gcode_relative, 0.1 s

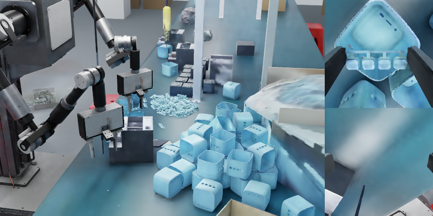R 394 -412 112, 1 3 -100, -69 -72 -3, 82. L 408 -6 103, -1 -1 -100, -68 -74 1, 50. Camera 850 -1698 881, -17 90 -41, 98 19 0

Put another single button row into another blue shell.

T2 G91 G1 X0.8 Y0.2 Z-0.1 A0.0 B0.0 C0.0 S45.2
